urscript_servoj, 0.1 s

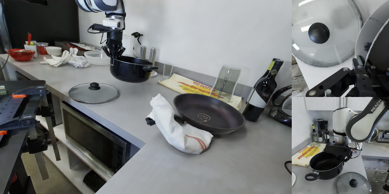R joints 30 21 -5 -126 1 145 100, 498 231 164, -2 -2 -100, 96 27 -3, 4. Camera 309 -514 352, 44 79 -43, 90 -42 13
servoj([0.5281, 0.3708, -0.0898, -2.1991, 0.0108, 2.5377, 1.7393])
rq_move(244)

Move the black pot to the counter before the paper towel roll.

servoj([0.5054, 0.3294, -0.0427, -2.2521, -0.0076, 2.5752, 1.5229])
rq_move(255)
